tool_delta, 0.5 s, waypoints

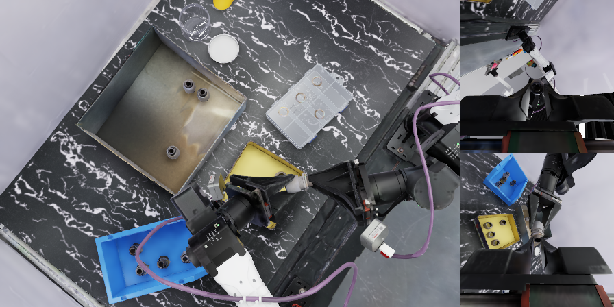R 164 729 43, -95 25 -18, -30 -83 46, 18. L 112 746 41, 69 44 57, -28 -57 77, 32. Camera 1027, 0 99 14, 100 0 0

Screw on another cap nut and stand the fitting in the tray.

R507505501503500610482 L495501500500497501468
